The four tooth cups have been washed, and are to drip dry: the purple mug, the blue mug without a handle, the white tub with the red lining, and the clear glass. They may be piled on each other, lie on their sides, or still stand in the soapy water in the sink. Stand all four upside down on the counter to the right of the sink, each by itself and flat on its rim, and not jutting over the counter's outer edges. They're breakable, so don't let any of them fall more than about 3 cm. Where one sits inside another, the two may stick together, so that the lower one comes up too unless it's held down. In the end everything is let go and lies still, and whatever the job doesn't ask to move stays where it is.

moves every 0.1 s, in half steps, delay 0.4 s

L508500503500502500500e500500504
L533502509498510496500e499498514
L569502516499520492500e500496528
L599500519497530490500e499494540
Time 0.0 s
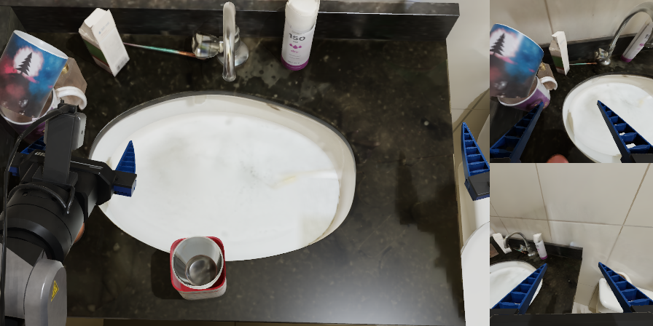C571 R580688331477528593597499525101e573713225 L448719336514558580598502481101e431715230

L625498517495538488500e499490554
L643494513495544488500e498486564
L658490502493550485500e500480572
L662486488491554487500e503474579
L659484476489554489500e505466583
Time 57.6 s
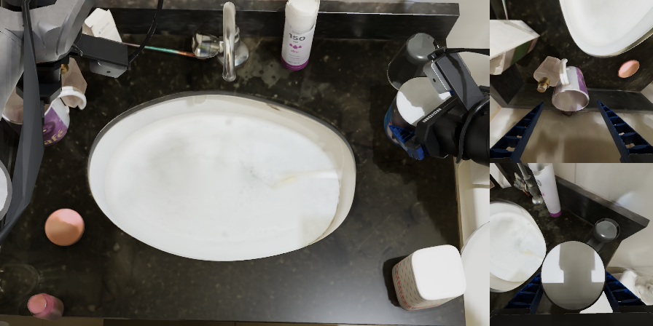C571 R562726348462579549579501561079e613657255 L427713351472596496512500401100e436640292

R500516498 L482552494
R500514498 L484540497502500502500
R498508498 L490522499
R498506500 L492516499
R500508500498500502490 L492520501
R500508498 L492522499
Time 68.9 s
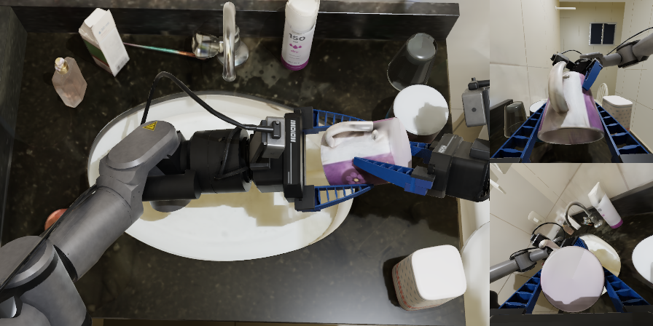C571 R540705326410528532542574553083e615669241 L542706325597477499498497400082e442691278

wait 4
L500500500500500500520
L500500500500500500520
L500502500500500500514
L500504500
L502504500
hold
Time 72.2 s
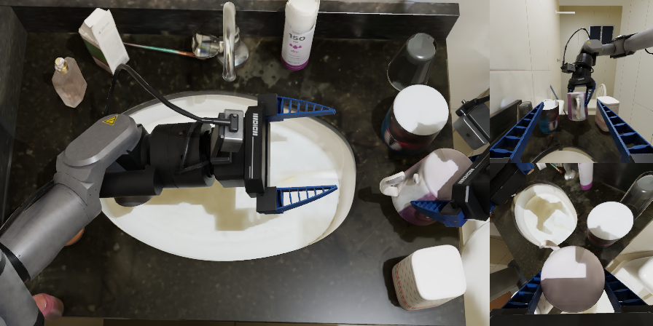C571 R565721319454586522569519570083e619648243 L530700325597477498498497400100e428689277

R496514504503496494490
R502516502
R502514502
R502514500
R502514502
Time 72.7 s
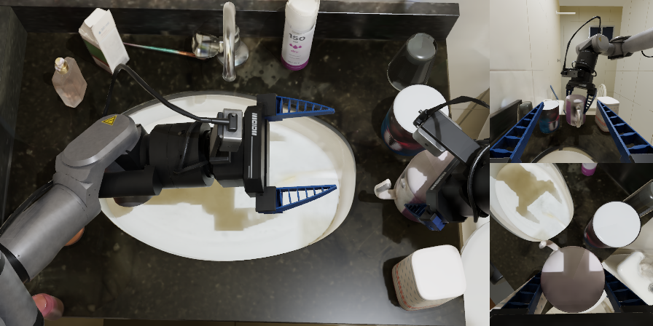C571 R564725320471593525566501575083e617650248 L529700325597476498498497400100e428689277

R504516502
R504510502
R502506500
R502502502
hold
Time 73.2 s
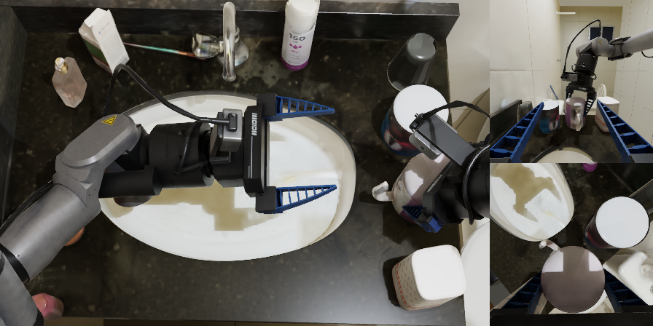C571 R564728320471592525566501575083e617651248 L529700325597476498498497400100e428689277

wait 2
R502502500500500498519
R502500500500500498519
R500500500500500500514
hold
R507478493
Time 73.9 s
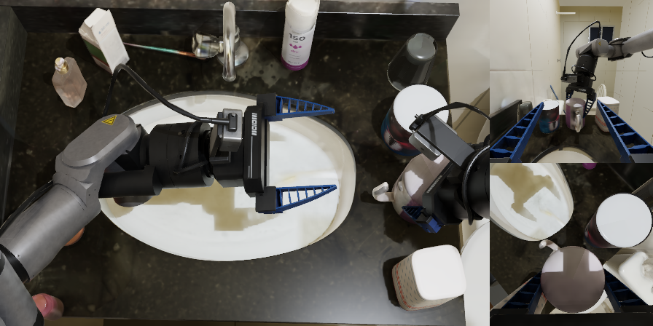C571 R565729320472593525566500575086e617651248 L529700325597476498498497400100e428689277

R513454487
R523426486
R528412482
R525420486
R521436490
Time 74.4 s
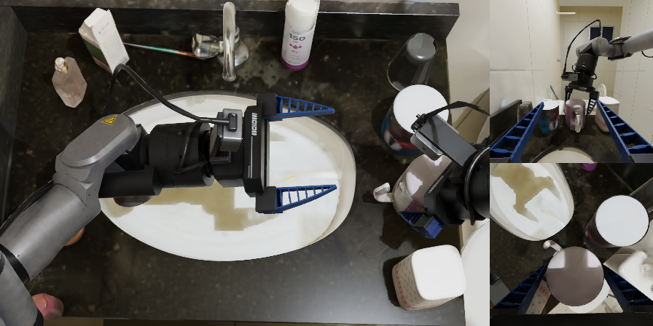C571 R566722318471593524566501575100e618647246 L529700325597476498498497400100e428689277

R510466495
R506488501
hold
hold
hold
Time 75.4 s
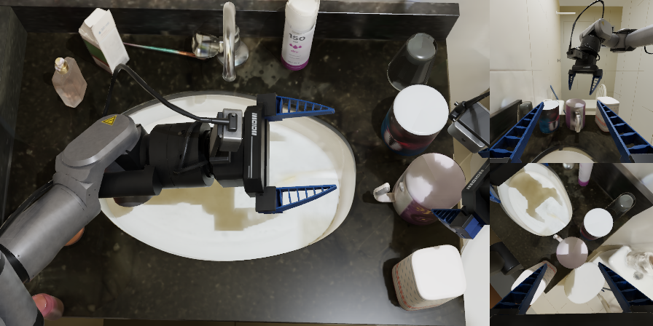C571 R570708315472593525566500575100e619637241 L529700325597476498498497400100e428689277

hold
hold
hold
hold
hold
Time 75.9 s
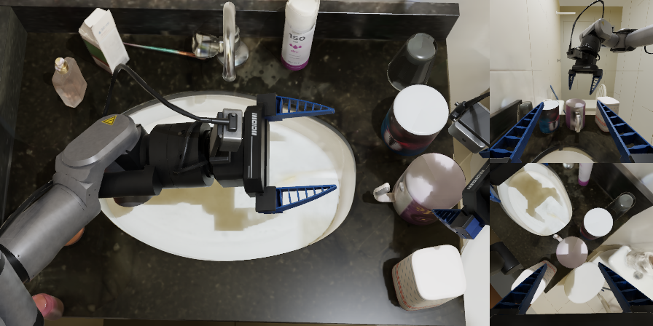C571 R570708315472593525566500575100e619637241 L529700325597476498498497400100e428689277

done
